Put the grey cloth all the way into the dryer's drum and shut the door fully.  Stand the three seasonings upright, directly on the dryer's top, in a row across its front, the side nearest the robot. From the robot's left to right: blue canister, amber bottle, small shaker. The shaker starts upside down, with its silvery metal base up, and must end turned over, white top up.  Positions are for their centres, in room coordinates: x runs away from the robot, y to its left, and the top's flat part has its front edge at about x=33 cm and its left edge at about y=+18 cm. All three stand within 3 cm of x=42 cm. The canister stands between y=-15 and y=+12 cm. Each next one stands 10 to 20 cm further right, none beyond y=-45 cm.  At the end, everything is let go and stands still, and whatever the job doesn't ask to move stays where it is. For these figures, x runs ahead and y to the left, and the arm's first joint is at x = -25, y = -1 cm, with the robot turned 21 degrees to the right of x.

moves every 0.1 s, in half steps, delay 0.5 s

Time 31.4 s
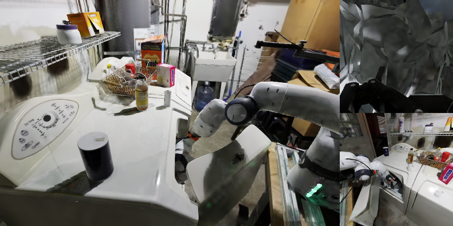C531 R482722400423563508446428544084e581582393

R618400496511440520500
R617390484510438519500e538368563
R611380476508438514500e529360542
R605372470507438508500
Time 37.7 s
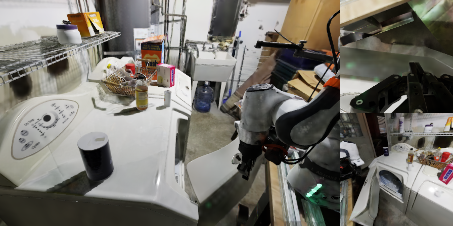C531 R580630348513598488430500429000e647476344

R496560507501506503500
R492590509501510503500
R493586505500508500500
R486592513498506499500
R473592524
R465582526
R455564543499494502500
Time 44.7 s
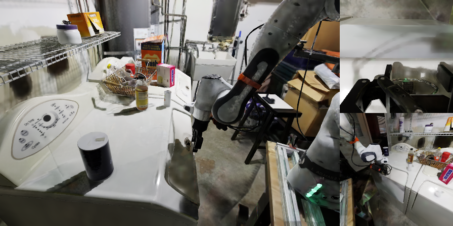C531 R538637394493600498496498400070e613486370

R510506499
R506504497
R504500498
hold
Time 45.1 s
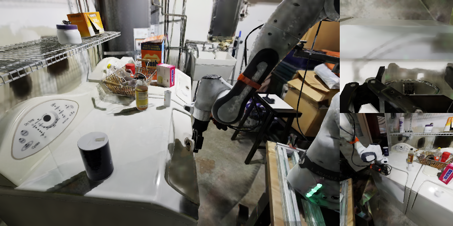C531 R538637394494600498496498400084e612486370

hold
hold
hold
R503454495501500503500
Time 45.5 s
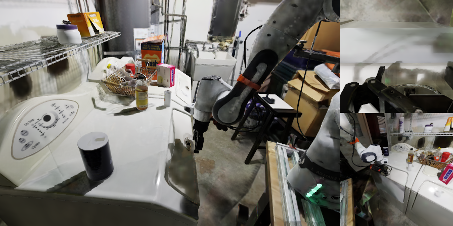C531 R539638394495600498495498400084e612486370

R503408490
R475368474497498517500
R451340456495496529500
R424340436493488540500
R413354427491484543500
R396384420490474545500
R380410420490466545500
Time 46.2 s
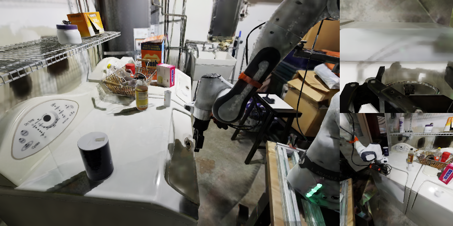C531 R539634394495600498495498400084e615484368

R358434421491460548500
R340450425491456548500
R330462426491454548500
R321470430492454546500
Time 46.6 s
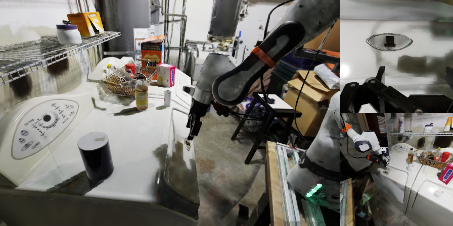C531 R526612386477597494499494400084e626479359

R316474432492454546500
R312474430491454548500
R311472427490452550500
R311470427488452549500
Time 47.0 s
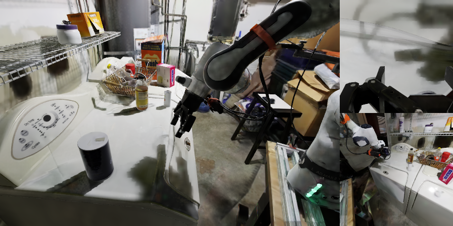C531 R508599372459589482521489403084e626479356

R360480455491468536500
R406492483493482524500
R448500503494494515500
R473498507495498509500
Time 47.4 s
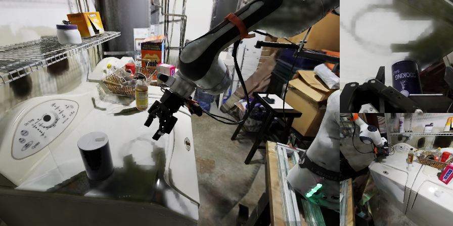C531 R485593359447578467545493411084e614483360

R483496506496500507500
R487494506496500507500
R490498506499500506500
R494502506
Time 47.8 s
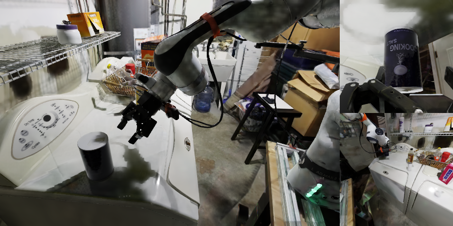C531 R467591351443569455560498420084e603490365

R496504502
hold
hold
hold
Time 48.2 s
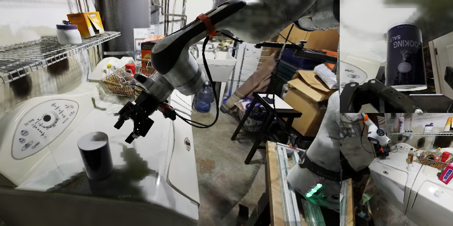C531 R465590351441566454561499421084e601491366

hold
hold
hold
R476502486
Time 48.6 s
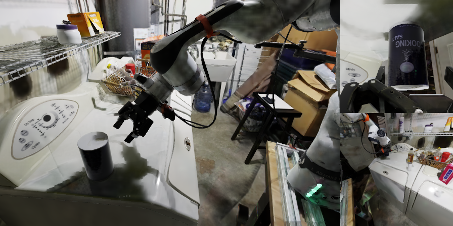C531 R464590352440565453561499421084e601492367

R451502470501500503500
R447504468
R440514464
R441520466
R448520475
R455524479
R462528485
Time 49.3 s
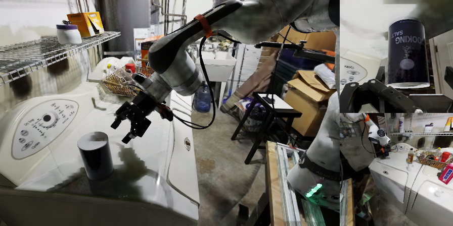C531 R461589350440564453562500421084e599493367

R469528489
R478524494
R482520495
R484518496
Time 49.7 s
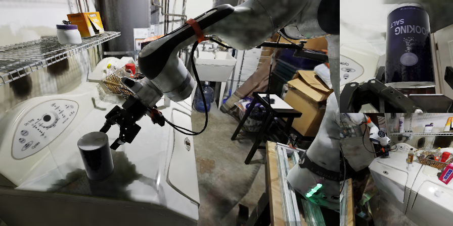C531 R454591343439563452562500422084e594497366

R483518493
R484520491
R484522491
R486520492
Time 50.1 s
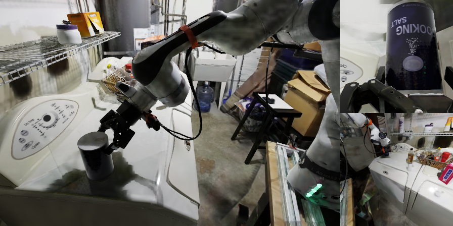C531 R451594342439563452562500421084e591500366

R490518494
R493514496
R497512498
R497510501
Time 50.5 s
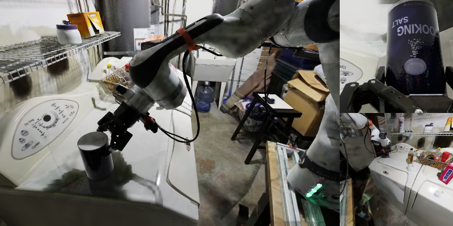C531 R449595340439563452562500421084e589502366

R499508502
R499506502
R499504502
hold
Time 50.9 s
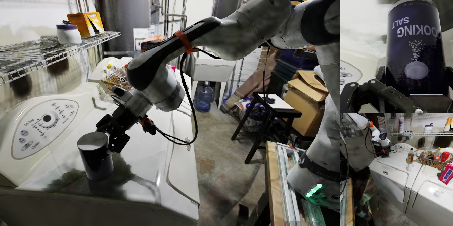C531 R448596340439563452562500421084e588503366

hold
hold
hold
hold
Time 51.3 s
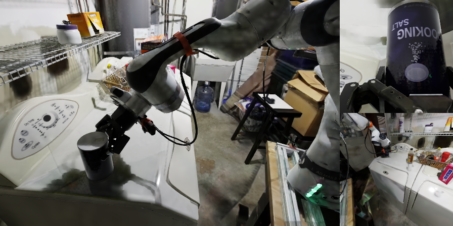C531 R447597340440565453561500421084e587503366

hold
R500498500499500502460
R500498500499500502460
R500498500499500502460
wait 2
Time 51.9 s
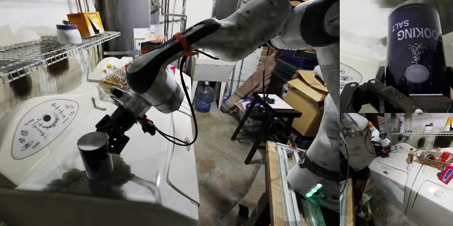C531 R447598340440565453561500421084e587504365

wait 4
R503468502
R506436501
R536430514
R571430525
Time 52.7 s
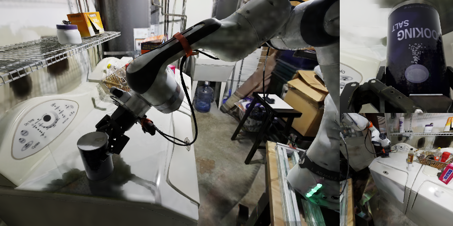C531 R447597340440565453561500421083e587504365

R614448535
R645466541499496495490
R655484540499494495490
R654494537500494496490
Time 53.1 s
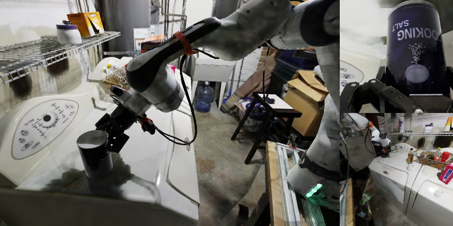C531 R447595341439564454561501421083e588503366

R633510525500496496490
R613522516
R580520502
R552514493498494499490
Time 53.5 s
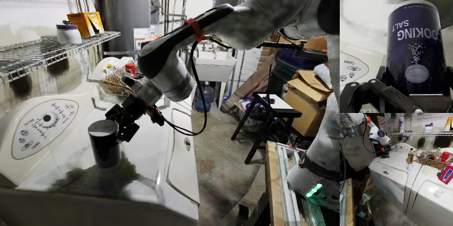C531 R456590347437563454559501420083e596496366

R532500488498494499490
R521488487
R515482486
R514480487
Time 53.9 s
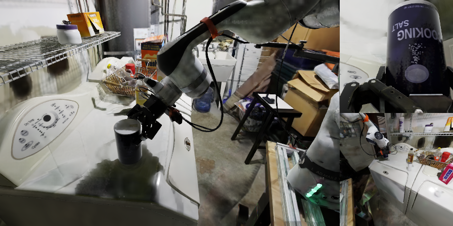C531 R472594354438565455559501419083e604489366

R515480490
R514482492
R512486495
R510490499
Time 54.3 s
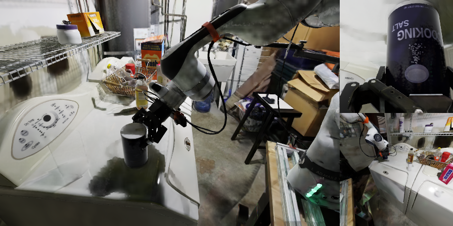C531 R475597354439565455560501420083e605489366

R506496501
hold
hold
R497504501
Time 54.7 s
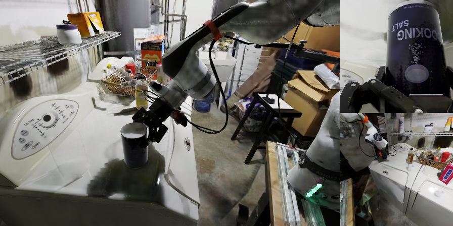C531 R476596352439565454561501421083e606488366

R496502500
R496502500
R496502500
R496502500
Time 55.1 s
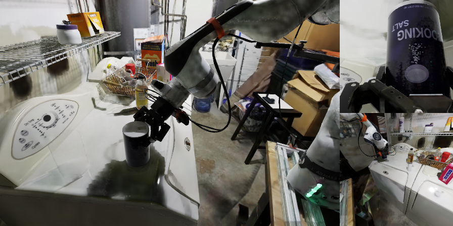C531 R477594352440565453562501421083e608487365

R494502499
R494502499
R494502499
R494502499
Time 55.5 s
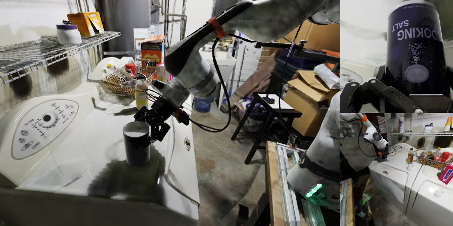C531 R478595352440565453561500421083e608487365

R496502500
R496502500
R496502500
R496502500
R497502501
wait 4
R500508500
R500518500
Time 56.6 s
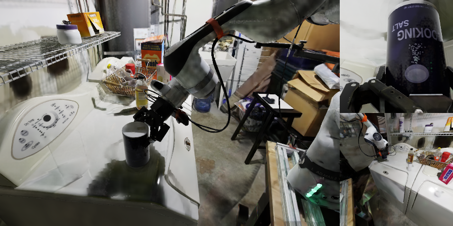C531 R477595352440565453561500421083e607487365

R500516500
R499514502
R498508503501500503514
R496502502
R498500503
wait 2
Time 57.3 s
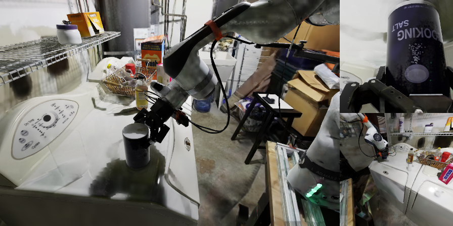C531 R477596352440565453561499421083e607488366

R503504502
R503504502
R503504502
R503506502
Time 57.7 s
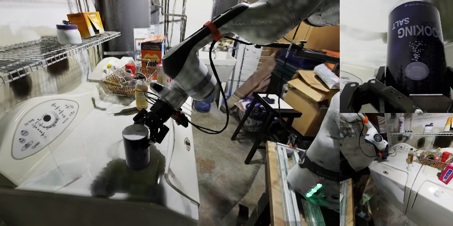C531 R477597352440564453561499421084e606488366

R503506502
R503506502
R503506502
R503504502
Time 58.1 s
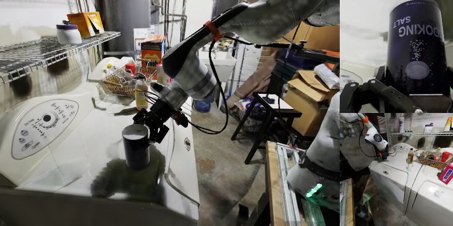C531 R476596352439564453562500421084e606488366

R502504501
hold
hold
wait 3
R513484505
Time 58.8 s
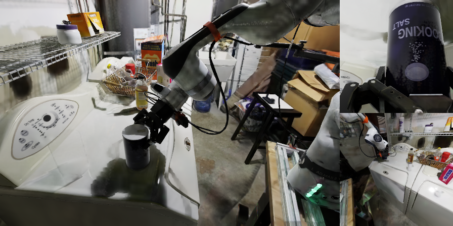C531 R477597352439564453561500421084e606488366

R525470509
R554440531
R580410550
R588384580
R591372603
R576378624498502496500
R563390635497506494500
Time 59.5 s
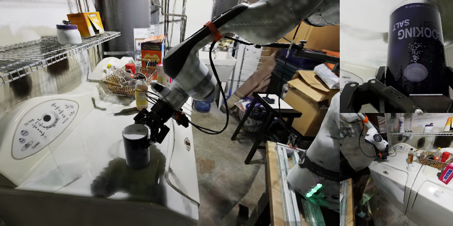C531 R478596354439564454561501420084e609487365

R540418645497516494500
R519440652494524494500
R500454657493530496500
R489462660492532498500
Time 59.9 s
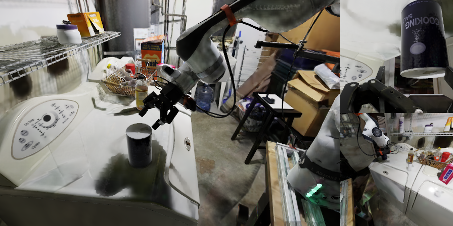C531 R485583368437563455560503420084e618482363

R481466666492534498500
R473470673492536498500
R470472678494536499500
R466472681494536499500
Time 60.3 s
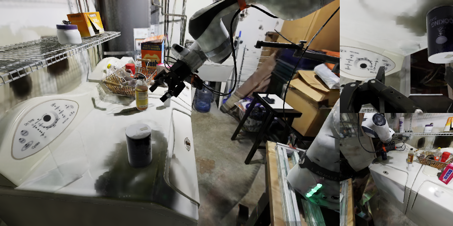C531 R490570393432563463551504414084e625480363

R465472683494538499500
R462470683494538499500
R469480627496526500500
R473488572497514498500
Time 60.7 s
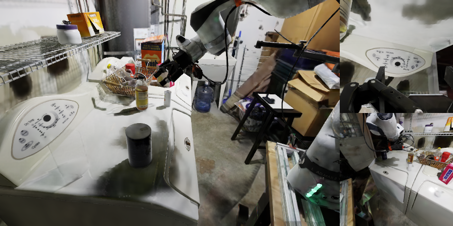C531 R489564422424561477531503405084e623482370

R479496525497506498500
R484498504
R489496499
R490496497
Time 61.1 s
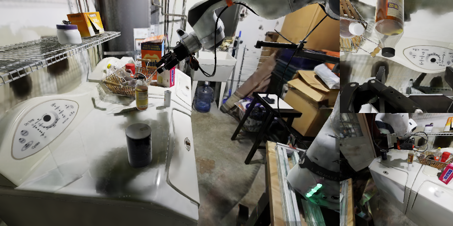C531 R486560449420559491512502401084e619485377

R493496496
R497500498
hold
R502504504
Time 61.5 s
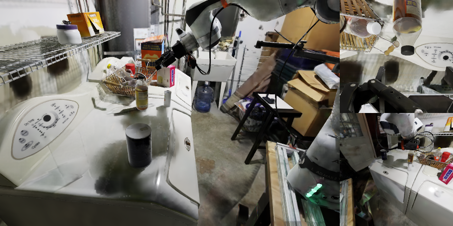C531 R485560453419559493510501401084e617487380

R502504504
hold
hold
hold
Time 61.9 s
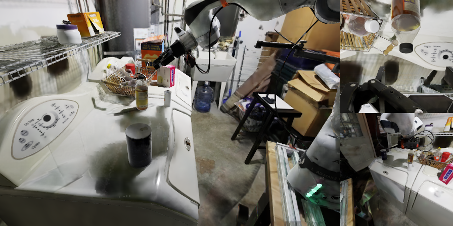C531 R483559452420560492510500400084e616487380

hold
hold
R476520498
R453542498
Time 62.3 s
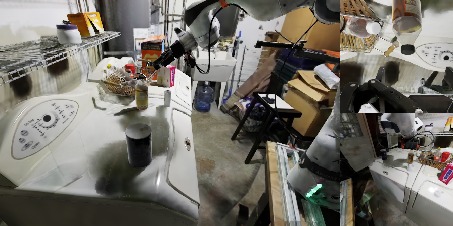C531 R483560452420560493509500400084e615488381

R434558499
R422568504
R425560506
R432548507
R449530508
R466516508
R479504509
R489498507
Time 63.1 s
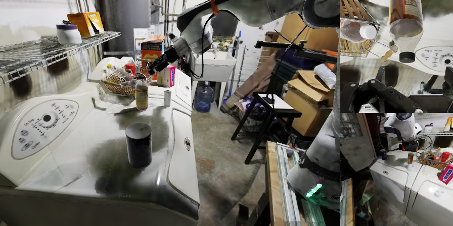C531 R476567451421561492510500401084e610492383

R494494506
R496496502
R496498502
hold
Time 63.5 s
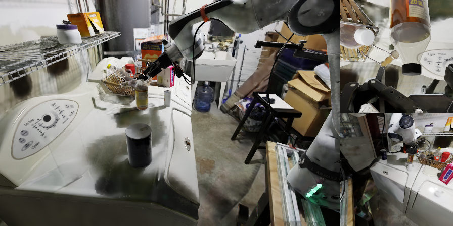C531 R469573451421561492511500401084e605497387

hold
hold
hold
hold
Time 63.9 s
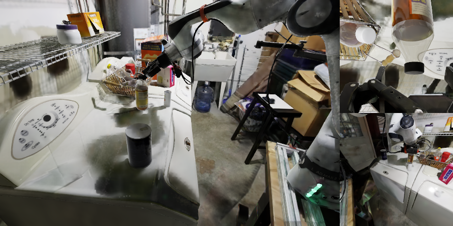C531 R468573452421560492510500401084e604497387

hold
hold
hold
hold
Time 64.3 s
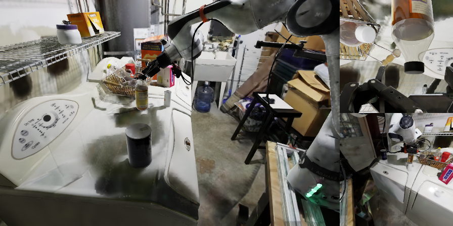C531 R467573451420560492510501400084e604498387

hold
hold
hold
R498500499
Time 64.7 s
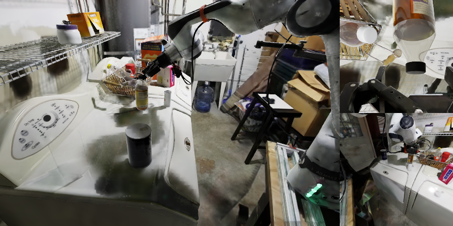C531 R468573452420560493510500400084e604498387

R497500498
R497500498498500499460
R497500498498500499460
R497500498500500500460
R497500498500498500460
R497500498500498500460
R498500499500498500460
R499500497500498500460
R499500497500498500467
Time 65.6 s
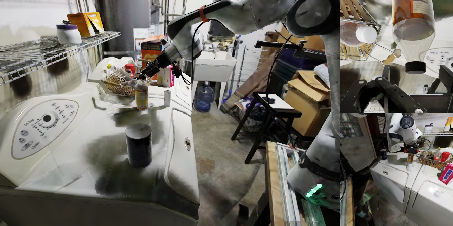C531 R467573452420560493509500400066e604498387

R499500497500498500470
R499500497500498500470
R501500498500498500470
hold
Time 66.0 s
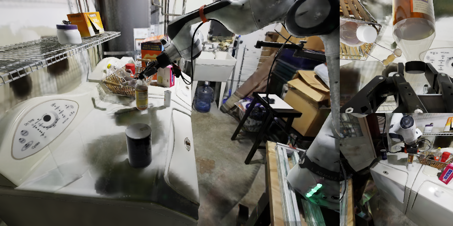C531 R467573452420560492509500400032e604498388

hold
hold
hold
R503468495
R505434491
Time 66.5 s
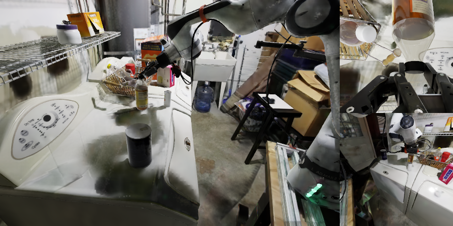C531 R467573452420560492510500400030e604498388

R514430455500494500490
R524426422499492502490
R536438385499488502490
R550454360500486500490
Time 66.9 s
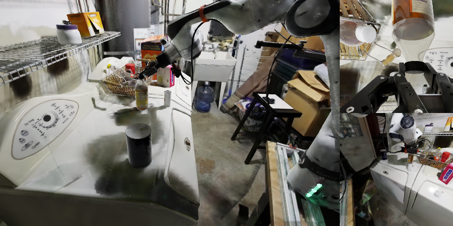C531 R467573452421560492510500401030e604498387

R559466345500484500490
R563472340499482502490
R567472342501482503490
R568472345501482503490
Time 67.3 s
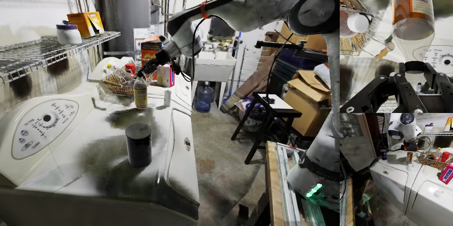C531 R466568447421561488515500401030e605496385

R565476353501484503490
R563480361501486505490
R556498387501492505490
R550512409501496505490
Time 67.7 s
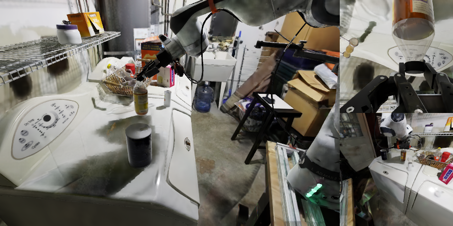C531 R470567426424562480525499403030e610489377

R540516447
R530514476504504505490
R523500497505508503490
R516486504504508505490
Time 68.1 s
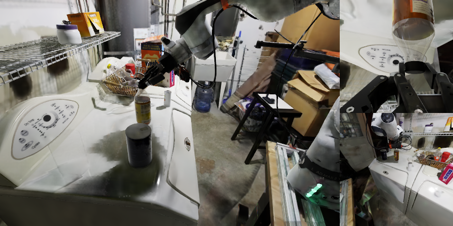C531 R475567404426561471535498406030e616484370

R513484505505508503490
R514484503505508503490
R514484503505508503490
R514484503505508503490
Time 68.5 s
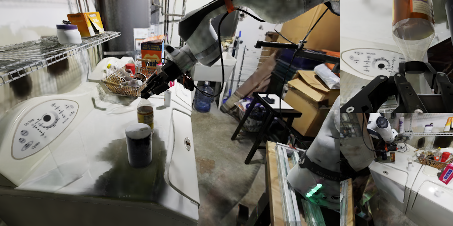C531 R479572395428561468539497408030e618482367

R513484501504506505490
R510484499
R505486499
R502492501
R499496502
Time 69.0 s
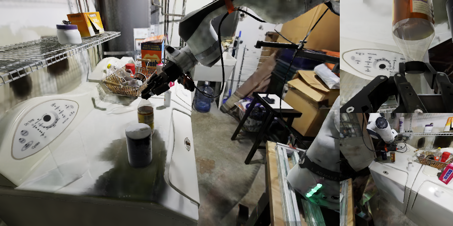C531 R480572395427561469537498407030e619482366

R496500502
R496502502
R495502501
R496502500
